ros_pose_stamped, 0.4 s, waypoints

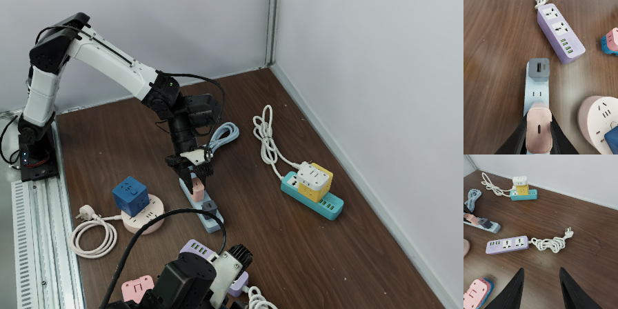R 305 -258 188, 68 31 -66, 42 -91 0, 51. L 348 91 59, 1 -61 -79, -99 -12 8, 27. Camera 185 -572 896, 24 64 -73, 94 -35 0
right_pose: {position: {x: 0.3048, y: -0.2577, z: 0.1884}, orientation: {x: -0.890, y: -0.196, z: -0.402, w: 0.088}}
right_gripper: {position: 0.0510}
left_pose: {position: {x: 0.3484, y: 0.0912, z: 0.0590}, orientation: {x: 0.718, y: -0.616, z: 0.216, w: 0.242}}
left_gripper: {position: 0.0271}

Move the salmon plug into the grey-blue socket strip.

right_pose: {position: {x: 0.3048, y: -0.2577, z: 0.1883}, orientation: {x: -0.890, y: -0.197, z: -0.402, w: 0.088}}
right_gripper: {position: 0.0516}
left_pose: {position: {x: 0.3510, y: 0.0899, z: 0.0693}, orientation: {x: 0.717, y: -0.616, z: 0.231, w: 0.229}}
left_gripper: {position: 0.0524}
